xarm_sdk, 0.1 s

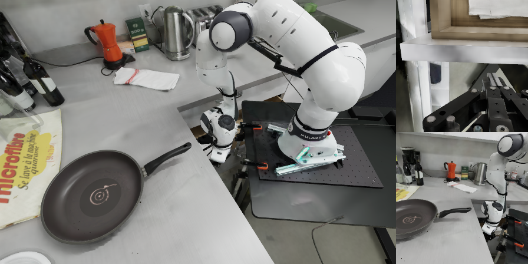R 294 -36 178, 3 -1 -100, -85 -53 -2, 0. Camera 360 507 1100, 5 -64 -77, -100 -7 0
arm.set_servo_cartesian([293.9, -35.6, 178.2, -178.8, -1.3, -58.3])
arm.set_gripper_position(0)

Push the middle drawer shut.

arm.set_servo_cartesian([300.0, -34.9, 169.3, -178.3, -2.0, -59.1])
arm.set_gripper_position(3)
